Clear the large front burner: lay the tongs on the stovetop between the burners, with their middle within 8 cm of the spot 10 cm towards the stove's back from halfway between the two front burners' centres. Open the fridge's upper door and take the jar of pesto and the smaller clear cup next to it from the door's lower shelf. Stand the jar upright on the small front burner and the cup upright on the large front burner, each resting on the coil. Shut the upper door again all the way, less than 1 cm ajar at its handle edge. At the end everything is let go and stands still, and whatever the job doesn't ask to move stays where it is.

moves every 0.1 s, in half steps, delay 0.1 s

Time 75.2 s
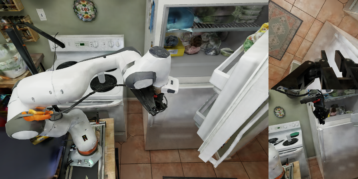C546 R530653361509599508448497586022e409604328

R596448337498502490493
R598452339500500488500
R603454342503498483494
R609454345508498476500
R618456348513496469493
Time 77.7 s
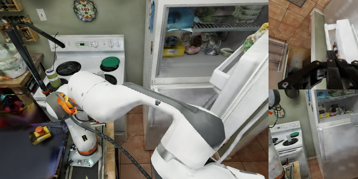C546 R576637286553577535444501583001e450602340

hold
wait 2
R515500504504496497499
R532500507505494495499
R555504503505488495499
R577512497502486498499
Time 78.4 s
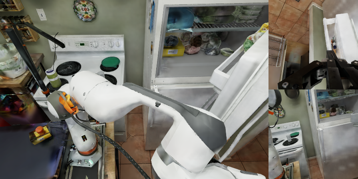C546 R579634289556572541442499581001e454604341

R592520502498484500499
R601530509496484503499
R590530529495488505499
R576526542495492505499
R543516551497496505499
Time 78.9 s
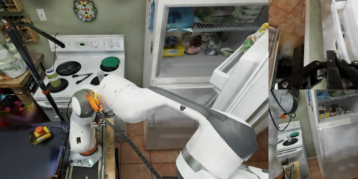C546 R595636295555570547434501576001e469610343

R516506556
R489498551
R465500547501506504499e418456508
R443502548503508504499e379442493
R429502557507508503499
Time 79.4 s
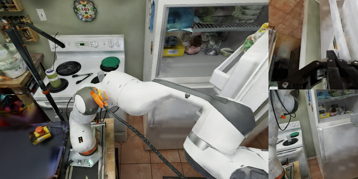C546 R596637303553573543434504575001e465608345

R423502572510506500499
R421502583512504500499
R414502600514502500499
R408502611514500498499
R395498630511500496499
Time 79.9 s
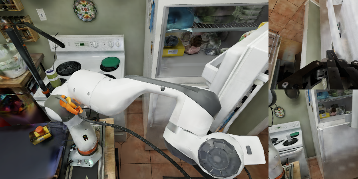C546 R585638313554574541438502579001e441601338

R385496642509502494499
R380494651505504495499
R378496651503506495499
R382500648501510496499
R389504643500512498499
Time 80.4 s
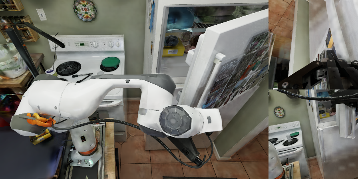C546 R568636340555571544439499579001e415602330

R396508640498512498499
R404510636496514499499
R414512635495514497499
R421512631495516497499
R430514632495516497499
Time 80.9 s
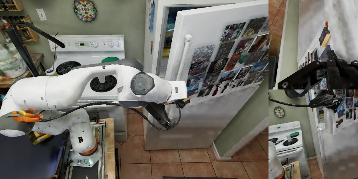C546 R553636370557570543441498581001e399606332

R435514631494516499499
R446512623494516499499
R457510615494516499499
R470510595495516497499
R474510586496512499499
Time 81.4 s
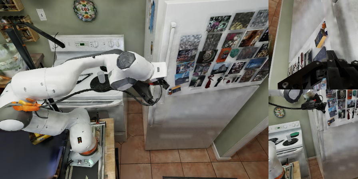C546 R543636395559571539446499584001e392608337

R478510575496510499499
R483510564496508499499
R489510553496508499499
R497508543498510498499
R502506536498510498499
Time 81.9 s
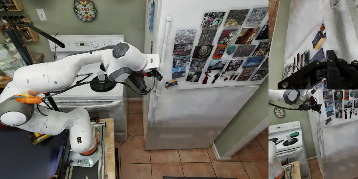C546 R538637409559571538447498585001e391608341

R506506535498510498499
R510506535495510497499
R512504536495510497499
R514502524495510497499
R516500511496508499499
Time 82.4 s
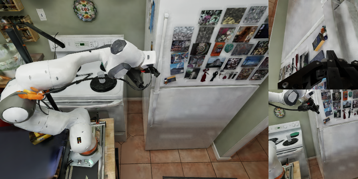C546 R536638416560571537449498586001e391608343

R518498501496508499499
R520498497496508499499
R520498497496508499499
R518500497496508499499
R514500500496506499499
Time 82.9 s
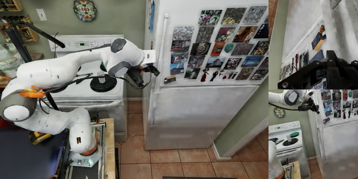C546 R538637416561571536450499587001e391608344

R510500500
R506500501
hold
hold
hold
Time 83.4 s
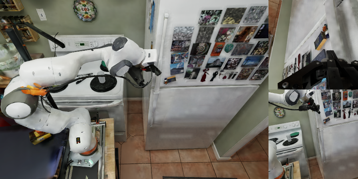C546 R539638416562571533452500588001e392607346

hold
R485500484
R474500470
R451504464500500500515
R430510459500498500515
R401522468500498500540
R381530480500498502530
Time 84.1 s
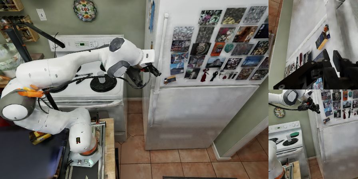C546 R535637413563570533453501588017e387611344

R383532490500498502540
R391530494503498504535
R422526493503498504540
R448522493503498504540
R467520496503496506535
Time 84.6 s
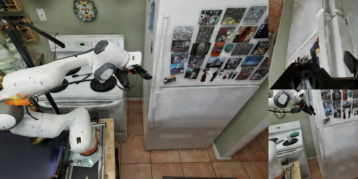C546 R521639412564570532453503588063e376618340

R475518498503496506525
R478516502503496508516
R478516502503496506506
R480512501503496506500
R484506501
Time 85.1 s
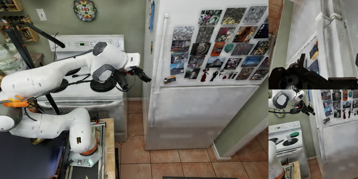C546 R520641412563571533453501588088e374620340

R489502498
R495500497
hold
R504500497
R504500499
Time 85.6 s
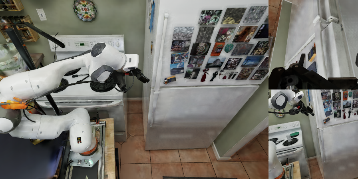C546 R518641412562571534452500588088e373621338

hold
hold
hold
hold
hold
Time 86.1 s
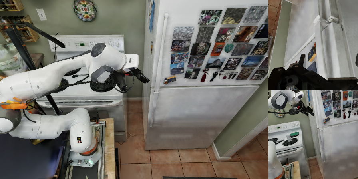C546 R518641412562571534452500588088e373621338

hold
hold
hold
hold
hold
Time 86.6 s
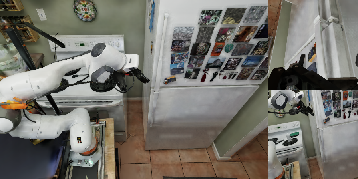C546 R518642412562571534452500588088e373621338

R502498502
R502496502
R502496502
R502496502
R502496502
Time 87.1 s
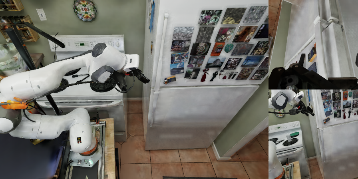C546 R518642412562571534452500588088e374621338

R502496502
done
